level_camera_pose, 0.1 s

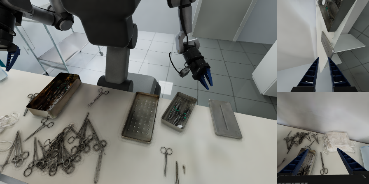R -549 305 435, 1 59 -81, -100 -3 -3, 101. L 358 470 516, 22 29 -93, -6 96 28, 30. Camera 536, 0 71 71, 100 0 0
R363576359501559419400497497101 L590618379522529407494596528030

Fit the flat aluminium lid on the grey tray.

L589623379521529407494596528030
